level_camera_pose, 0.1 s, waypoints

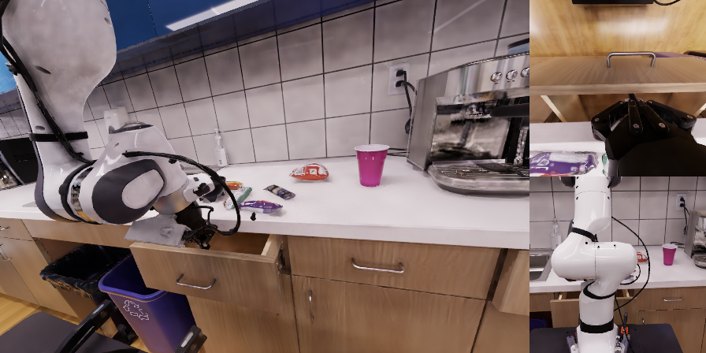R -209 314 428, 8 96 27, -96 0 28, 0. Camera 245, -4 30 95, 99 13 0
R448578357508596527404500528000

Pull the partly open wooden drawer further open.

R443578341505599517404500528000
